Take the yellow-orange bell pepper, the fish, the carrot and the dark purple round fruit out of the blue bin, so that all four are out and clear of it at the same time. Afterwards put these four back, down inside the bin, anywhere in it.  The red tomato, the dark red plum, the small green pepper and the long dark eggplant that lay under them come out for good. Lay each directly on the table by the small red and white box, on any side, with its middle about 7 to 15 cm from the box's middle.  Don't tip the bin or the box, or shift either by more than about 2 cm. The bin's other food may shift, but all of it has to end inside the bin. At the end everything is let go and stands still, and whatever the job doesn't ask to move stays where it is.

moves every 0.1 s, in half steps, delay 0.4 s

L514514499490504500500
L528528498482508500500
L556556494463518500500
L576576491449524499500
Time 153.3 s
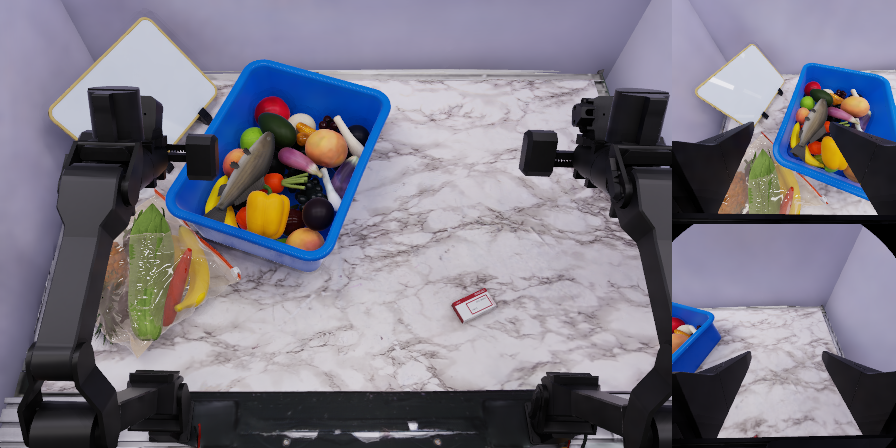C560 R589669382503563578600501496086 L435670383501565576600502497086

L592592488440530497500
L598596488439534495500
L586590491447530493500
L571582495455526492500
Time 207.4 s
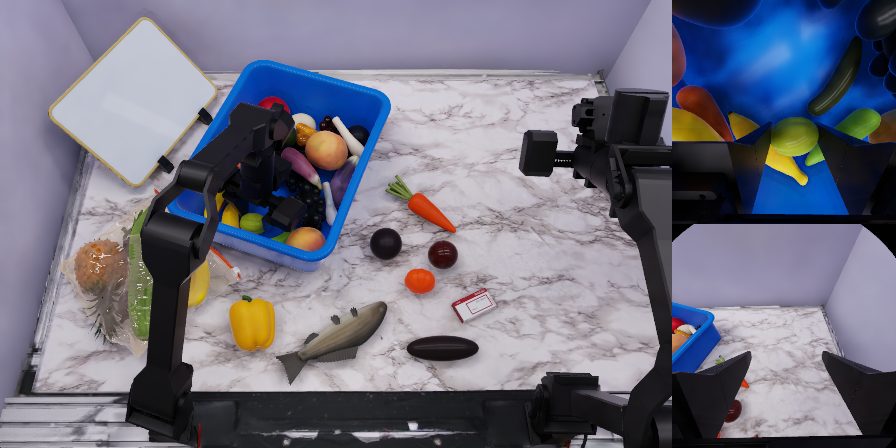C560 R589669382503563578600501496086 L461735383488598485584502446044

hold
hold
hold
L500480500
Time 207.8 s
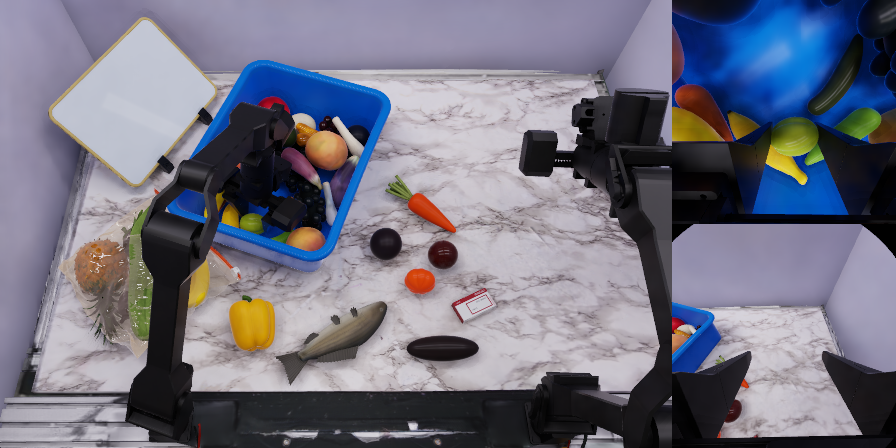C560 R589669382503563578600501496086 L461735383487598484585502447043

L503462503
L521430495506498499490
L537406484512496497490
L564394465519492492490
L579396452522488487490
L595404440519486484490
L601412439518486480490
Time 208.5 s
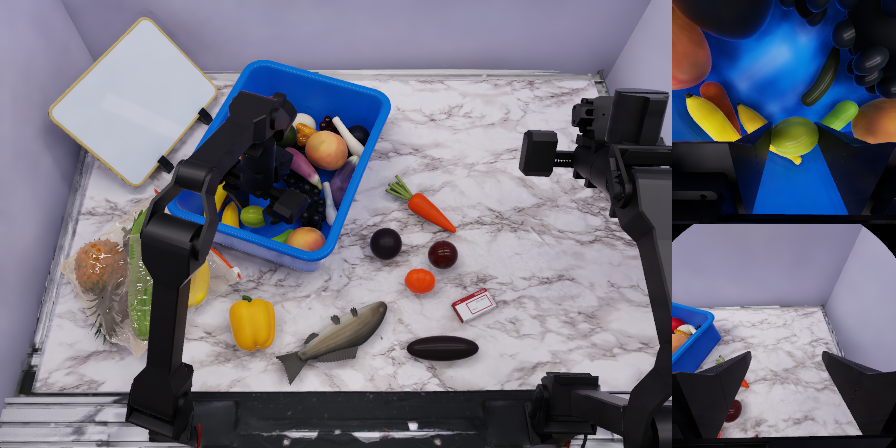C560 R589669382503563578600501496086 L465723382488599488585504447043

L608426433511484477490
L613440428505484476490
L620474424498484484490
L622502424493484489490
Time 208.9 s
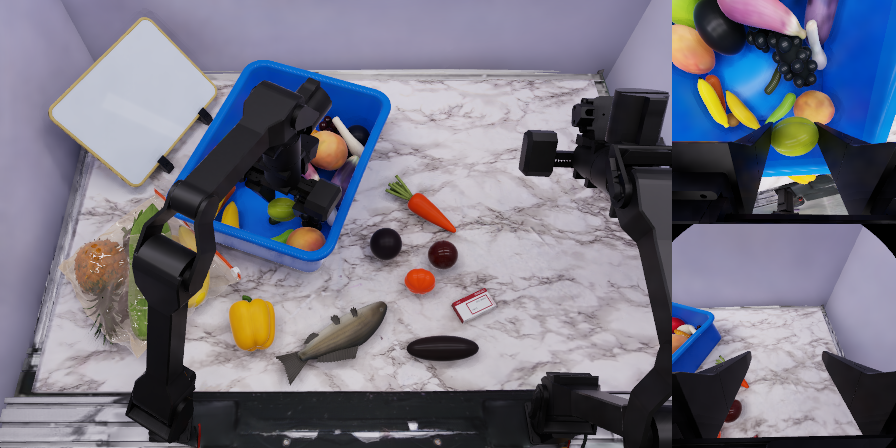C560 R589669382503563578600501496086 L483703372499600502590502456043

L619540426489484498490
L612560432487484505490
L603582436486486511490
L595592440486488511490
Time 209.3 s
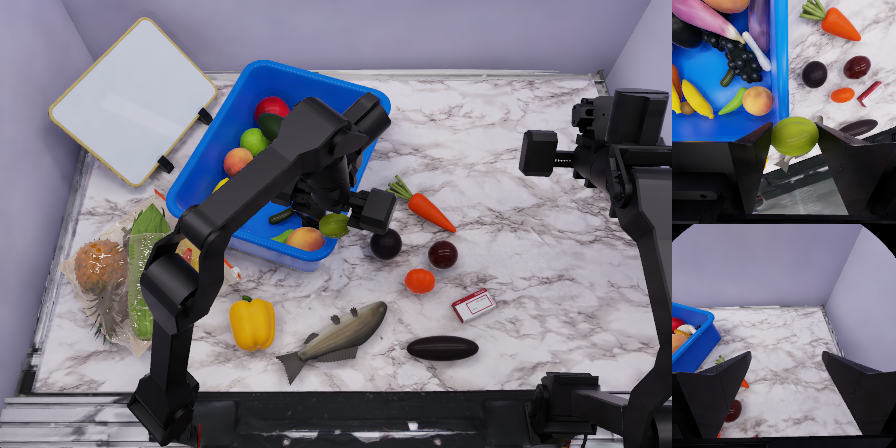C560 R589669382503563578600501496086 L506697357509600504594492466043

L579600450490490510490
L569604458492492510490
L543590474495496505490
L522572487
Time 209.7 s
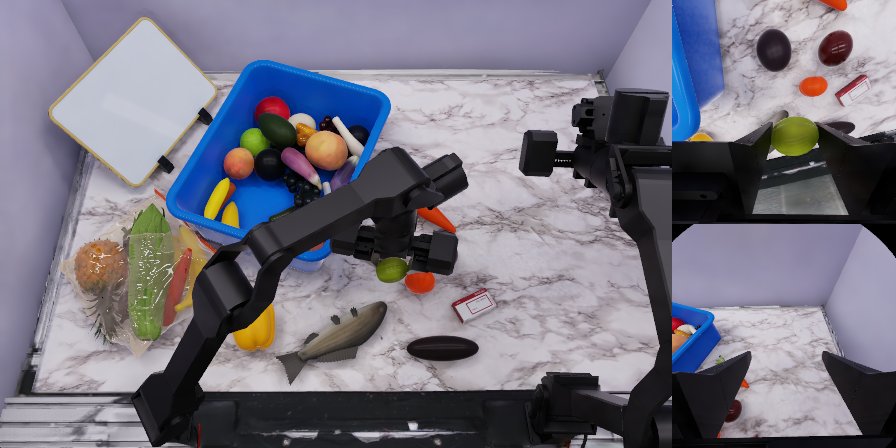C560 R589669382503563578600501496086 L527713343503600496597496476043

L507550496
L502536498
L502518498
L500504500
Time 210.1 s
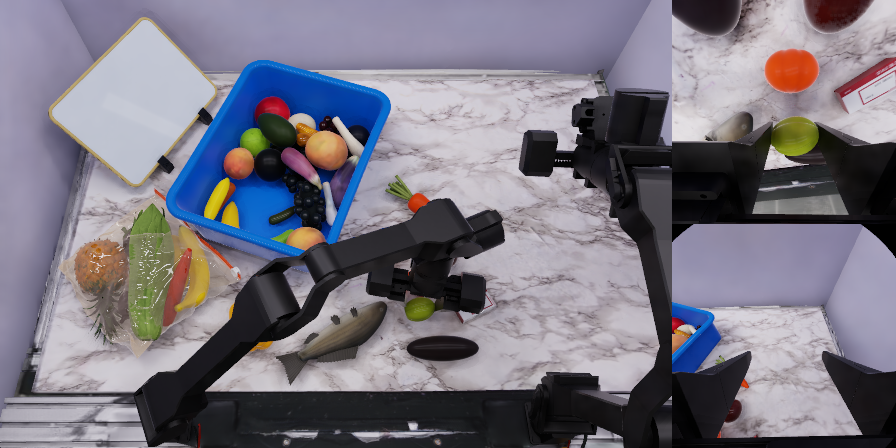C560 R589669382503563578600501496086 L536731337499600493598499480043

hold
hold
L500500500500500500520
L500500500500500500520
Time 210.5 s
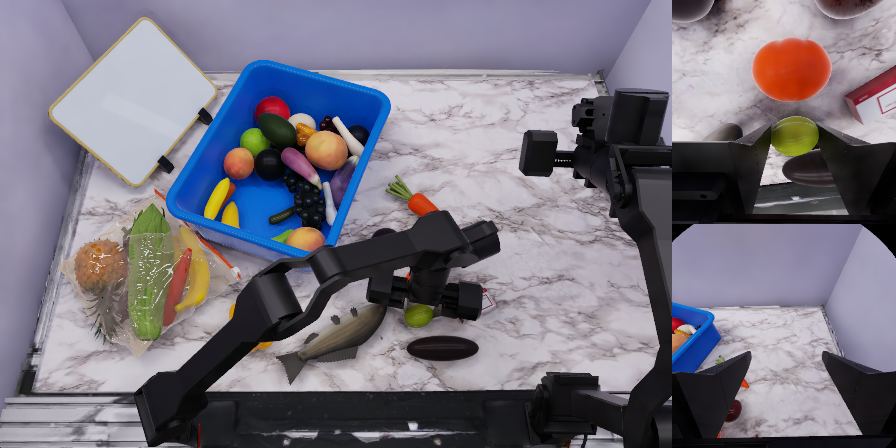C560 R589669382503563578600501496086 L536735337499600493598499480043

L498480502500500500519
L498462502
L471448500505496503500
L441446495510490506500
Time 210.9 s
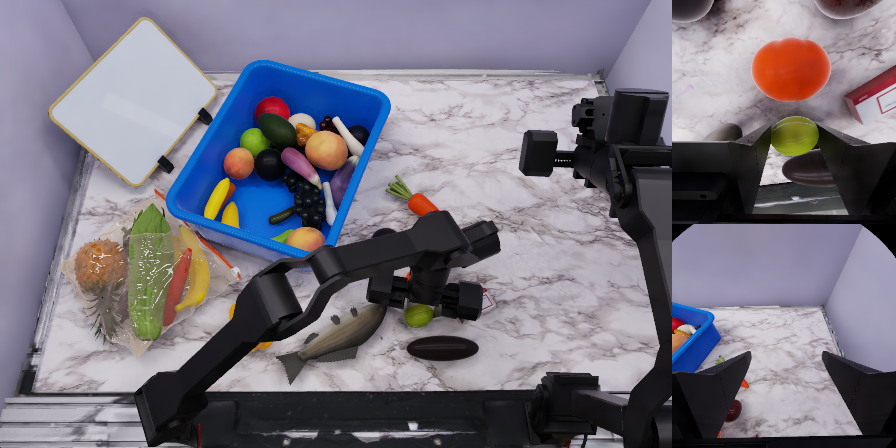C560 R589669382503563578600501496086 L536735337499600493598499480061

L406452490514486507500
L380456486516482507500
L367466484513484503513
L367474484510486498513
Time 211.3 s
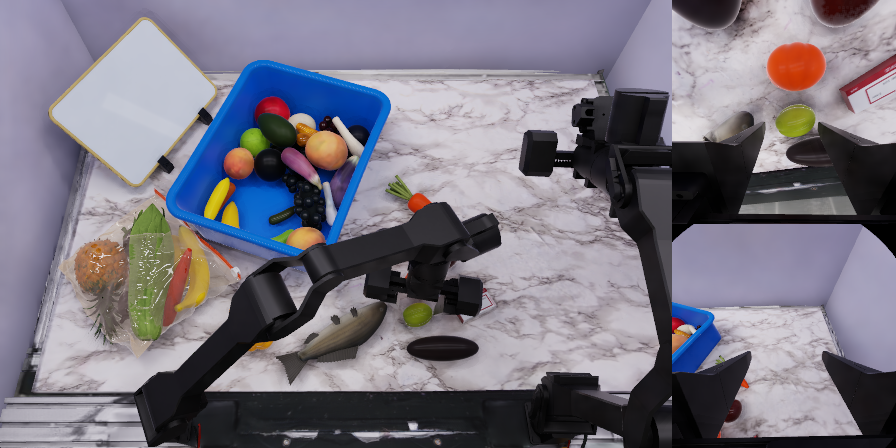C560 R589669382503563578600501496086 L531726337498600495598502482061

L364480485507488492516
L364480485504490491509
L364482485501490487506
L365484485500492484500
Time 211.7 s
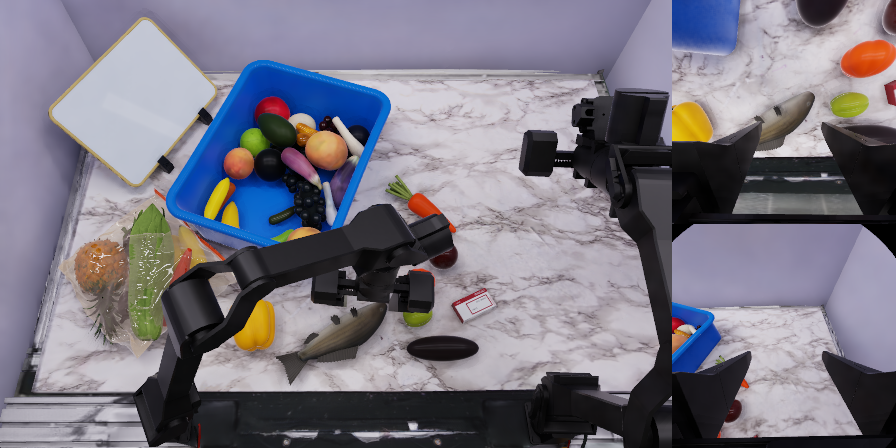C560 R589669382503563578600501496086 L506718334496600504600504494076

L378490486498494484500
L393496487499494488500
L430506491500496492500
L460516495499498494500
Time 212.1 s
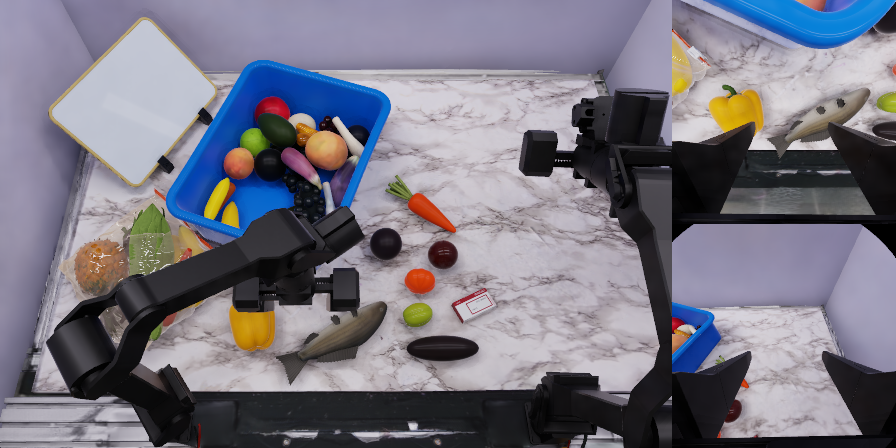C560 R589669382503563578600501496086 L478714332504600506600496501084

L485512499
L496504499
hold
hold
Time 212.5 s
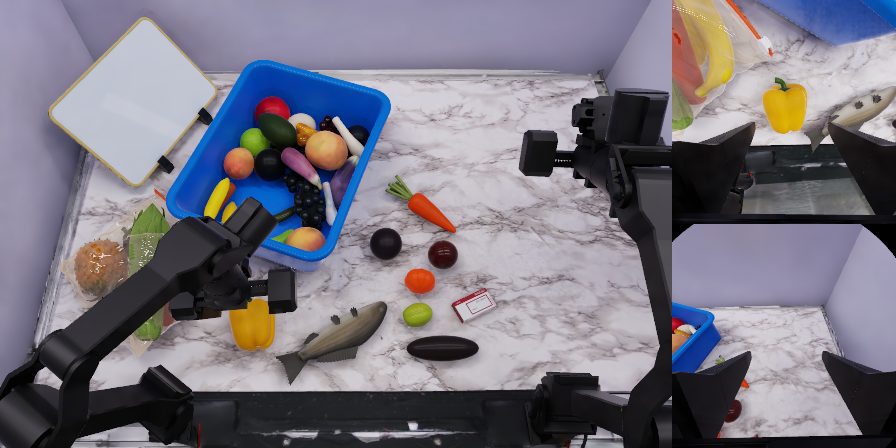C560 R589669382503563578600501496086 L463715330511599505599489504084

hold
hold
L504518501501498504500
L506534501501496506500
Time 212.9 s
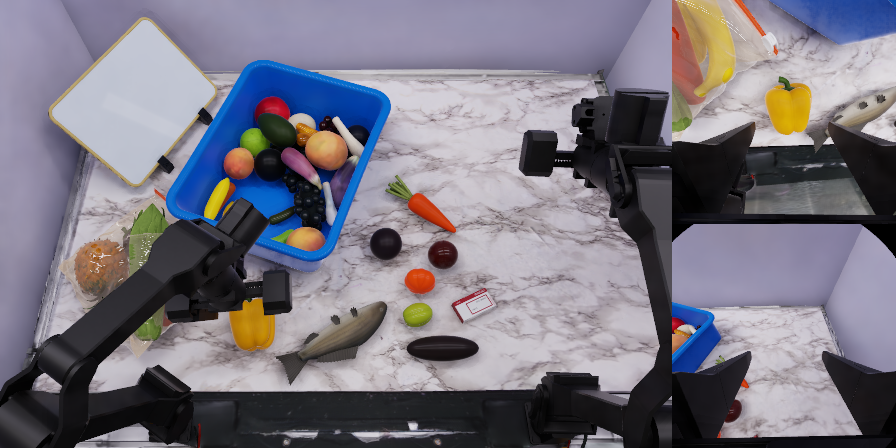C560 R589669382503563578600501496086 L462715330512599504599488504084

L508554500502492508500
L511564502504490509500
L508556500504494507500
L505542503
L501532504
L500530502
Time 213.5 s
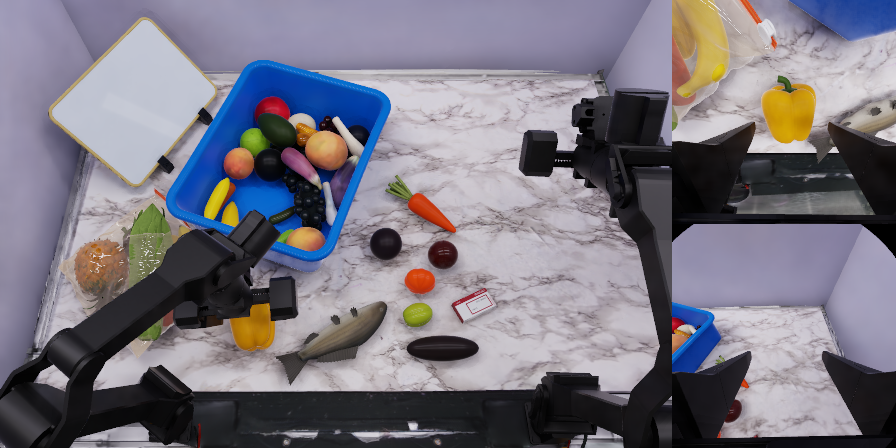C560 R589669382503563578600501496086 L464724330507600506599493508084

L500516502500500500460
L502506500500500500460
L500500500500500500460
L500500500500500500460
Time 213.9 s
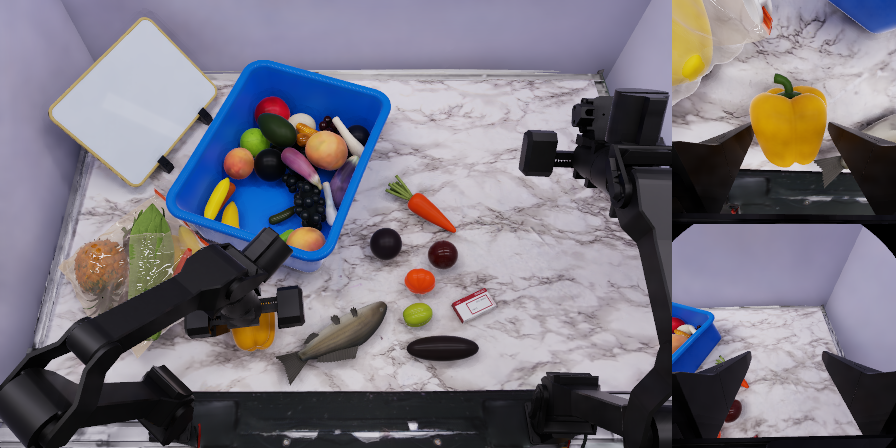C560 R589669382503563578600501496086 L465732330505600508599494509084

L500500500500502500460
L500500500500500500460
hold
hold
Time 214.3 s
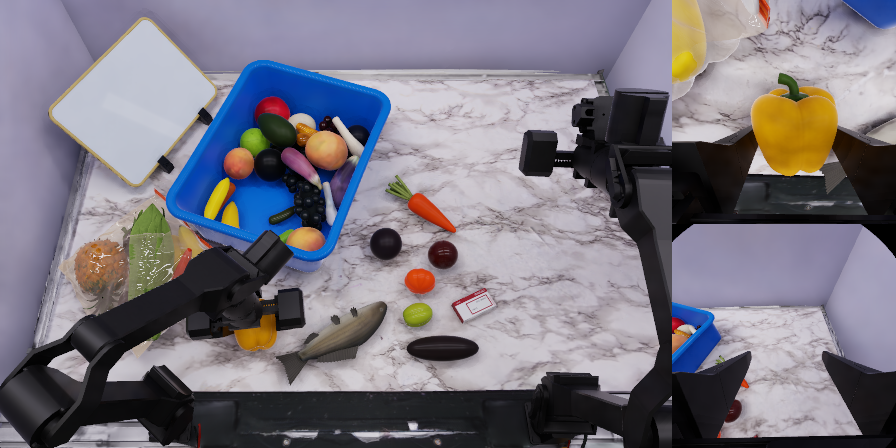C560 R589669382503563578600501496086 L465733330505600508599494509068

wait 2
L500480498
L498462498
L495422505507498494490
L494394510512498491490
L491372533521494483490
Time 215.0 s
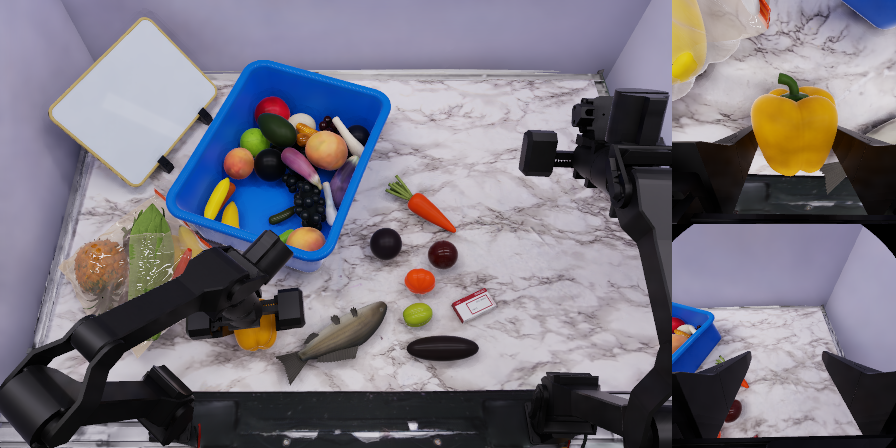C560 R589669382503563578600501496086 L465732331506600508599494509067

L489366552526492478490
L490382586514484480490
L497402605501480487490
L502440627485476497490
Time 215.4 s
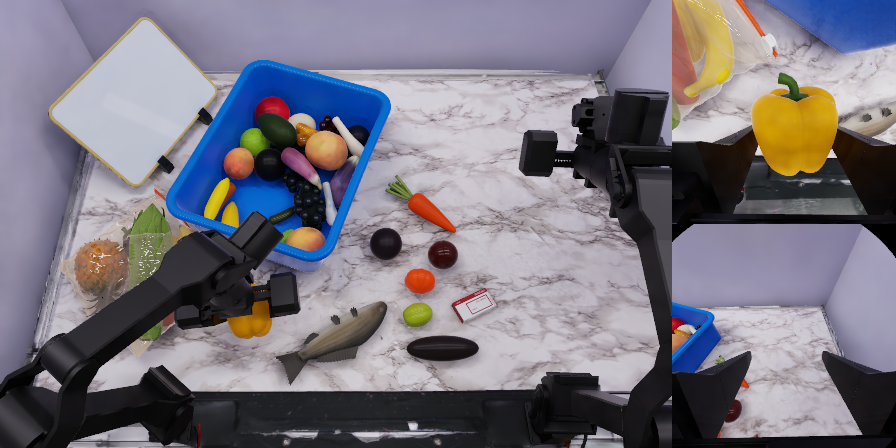C560 R589669382503563578600501496086 L464713333510598515599488511067

L506466638477476505490
L505506640474472512490
L502532637476472513490
L498570621483474516490
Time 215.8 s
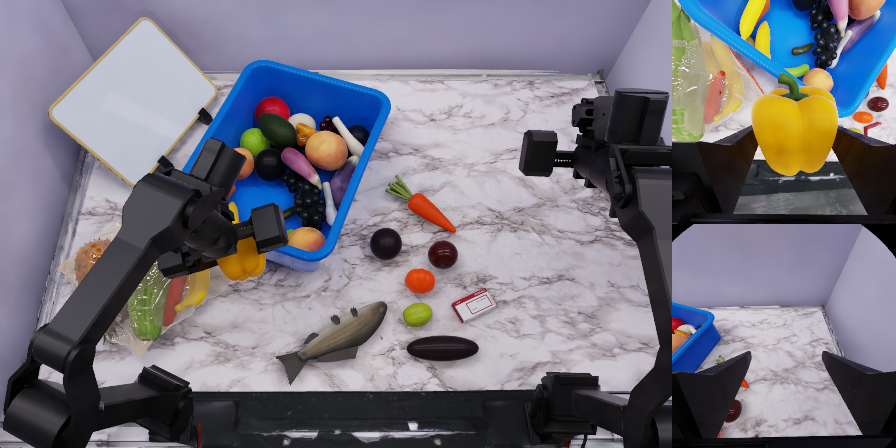C560 R589669382503563578600501496086 L463693353517596520595478522067

L494594610489476517490
L492614584495480515490
L490620568499484513490
L492604539500490508490
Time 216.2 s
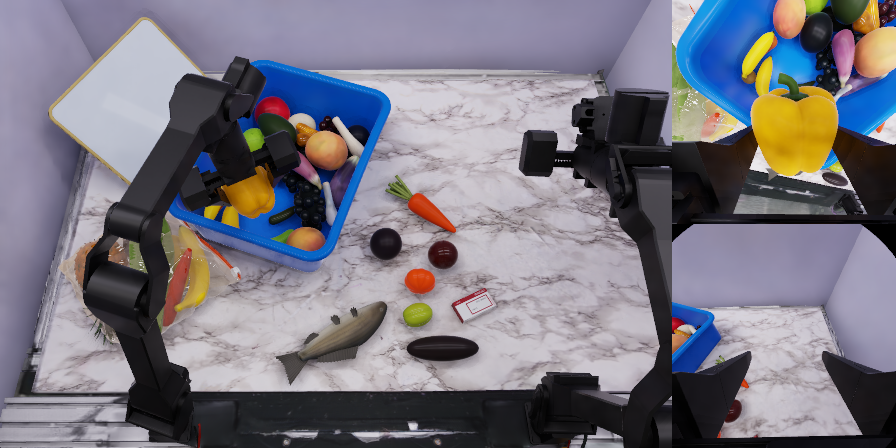C560 R589669382503563578600501496086 L464699380506600505590492543067

L497584521501496504490
L497558507
L499540504
L498518500
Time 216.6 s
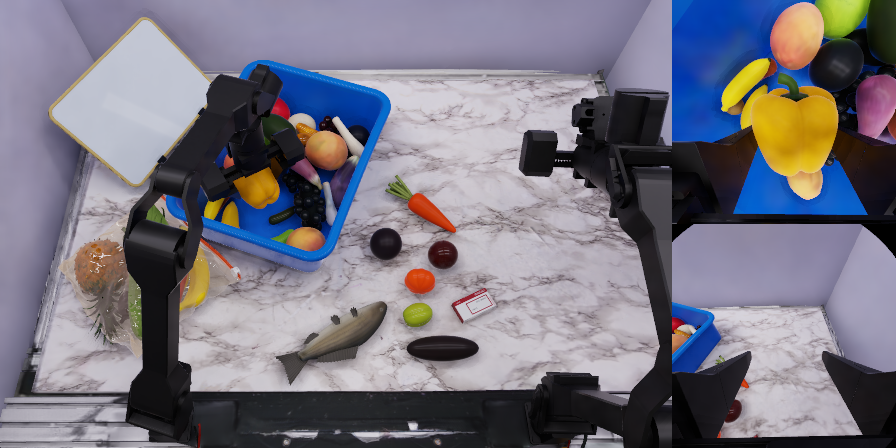C560 R589669382503563578600501496086 L462723393496600503585502552067

L498506500
hold
hold
hold
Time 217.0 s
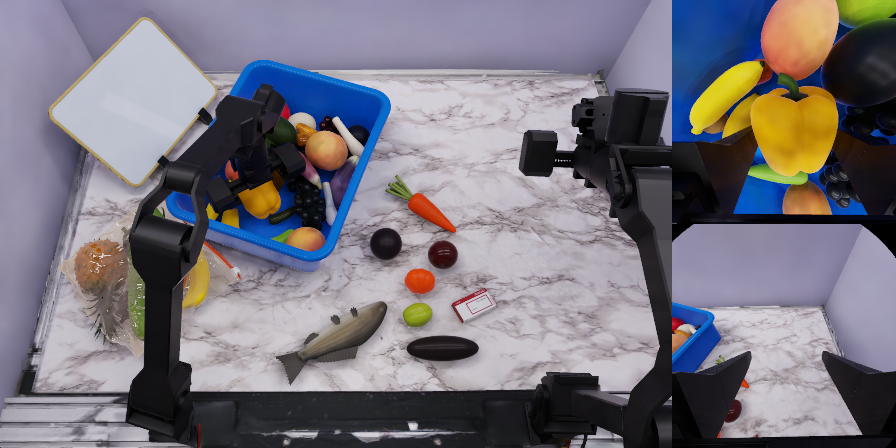C560 R589669382503563578600501496086 L462731394496600504585502552067

L500500500500500500520
L500498500500500500519
L500480500500500500519
L502460498
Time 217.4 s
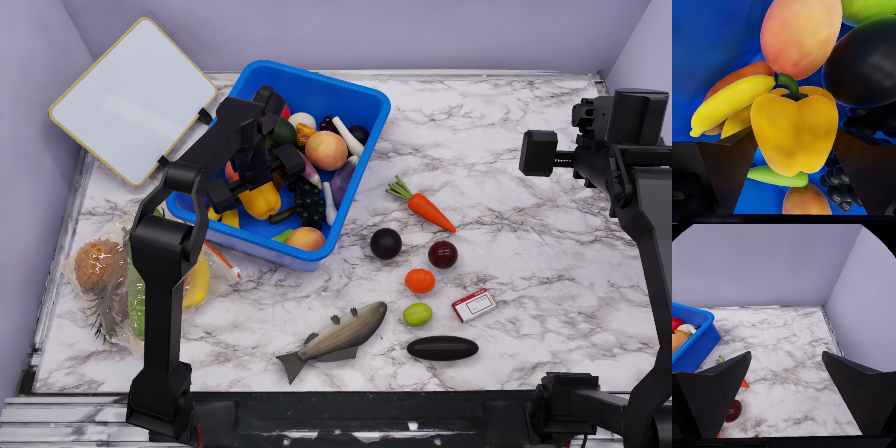C560 R589669382503563578600501496086 L462731394496600504585502552067

L515430495503514497500
L528412486505530495500
L556410475510562490500
L577418467515584486500
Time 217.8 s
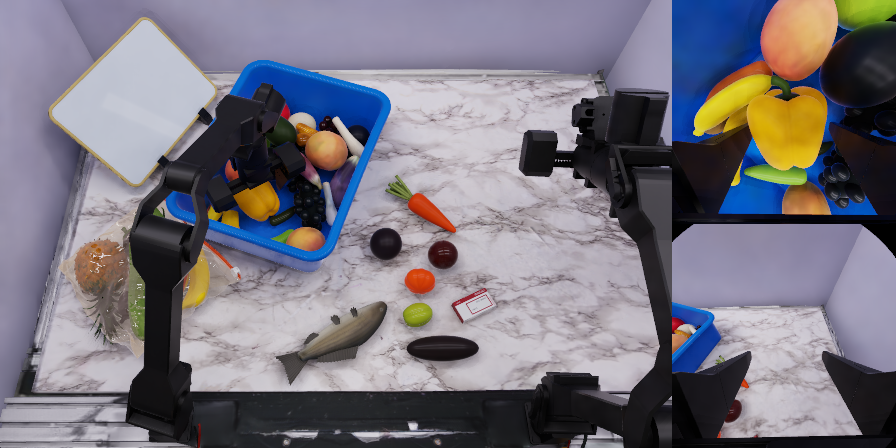C560 R589669382503563578600501496086 L462728394496600504585501552086

L588432462518594490500
L588440464521594495500
L590452464525594501500
L590460464530594504500
